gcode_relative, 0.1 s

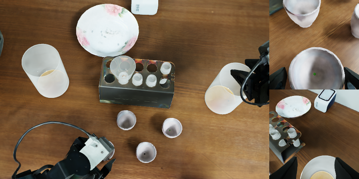R 324 -277 229, 67 55 -49, 61 -79 -5, 45. L 156 57 34, 54 -53 -66, -71 -71 -1, 69. Camera 4 3 856, 38 -4 -92, 1 -100 4

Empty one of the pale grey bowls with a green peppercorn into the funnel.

T1 G91 G1 X0.0 Y0.0 Z0.0 A0.0 B0.0 C0.0 S46.2
T2 G91 G1 X0.0 Y0.0 Z0.0 A0.0 B0.1 C-0.1 S68.7
